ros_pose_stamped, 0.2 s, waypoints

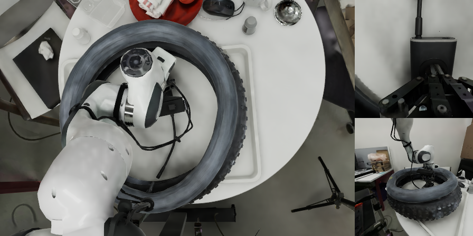R 636 12 60, -1 1 -100, -21 98 1, 0. Camera 459 -137 1045, 9 9 -99, 1 -100 -9
pose: {position: {x: 0.6364, y: 0.0115, z: 0.0602}, orientation: {x: 0.104, y: -0.995, z: -0.004, w: 0.007}}
gripper: {position: 0.0000}

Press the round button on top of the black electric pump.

pose: {position: {x: 0.6392, y: 0.0117, z: 0.0603}, orientation: {x: 0.104, y: -0.995, z: -0.004, w: 0.004}}
